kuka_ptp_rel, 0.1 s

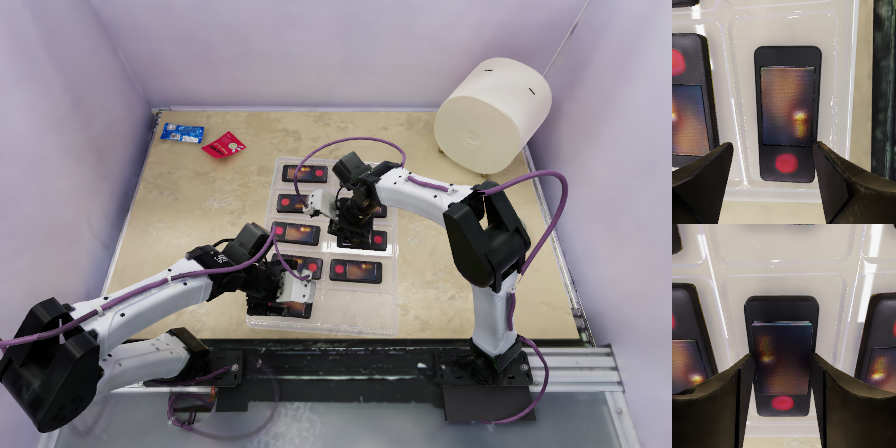R joints 38 117 83 -43 -14 -45, 313 -39 33, 2 33 -94, 100 -9 -1, 44. L joints -38 67 32 -33 22 56, 152 135 46, 2 -51 -86, -99 12 -10, 65. Camera -111 11 859, 48 -1 -88, 0 -100 1

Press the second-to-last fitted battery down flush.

R: PTP_REL {A1 0.03, A2 0.14, A3 0.05, A4 0.10, A5 0.00, A6 -0.08}
R: GRIP(32.8)
L: PTP_REL {A1 -0.13, A2 -0.03, A3 0.01, A4 0.02, A5 -0.07, A6 -0.15}
L: GRIP(65.4)
